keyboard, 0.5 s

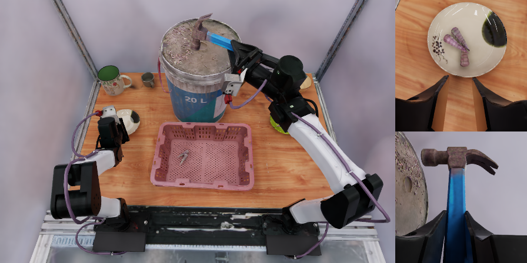R 86 483 563, -77 -14 62, 16 -99 -2, 25. L -349 892 533, -22 52 83, 96 -2 27, 33. Camera 968, -2 86 51, 100 2 0

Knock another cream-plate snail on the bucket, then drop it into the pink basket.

R> x25 L> a3 f44 w22 k7 l1 x1
